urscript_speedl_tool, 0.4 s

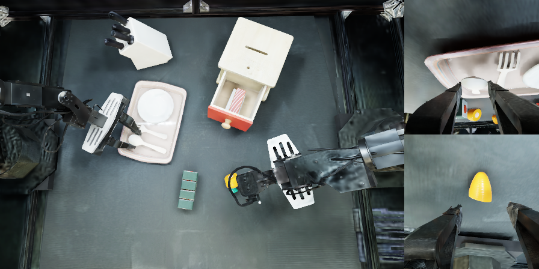R 218 634 49, 25 96 9, -31 0 95, 46. L -172 668 128, 46 87 -19, 39 -1 92, 27. Camera 701, 1 98 21, 100 -1 0

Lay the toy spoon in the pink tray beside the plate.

speedl(in_tool([0.000, 0.000, 0.000, 0.00, 0.00, 0.00]), a=5) # right
rq_move(70) # right
speedl(in_tool([-0.002, -0.001, 0.001, 0.00, 0.00, 0.00]), a=5) # left
rq_move(255) # left
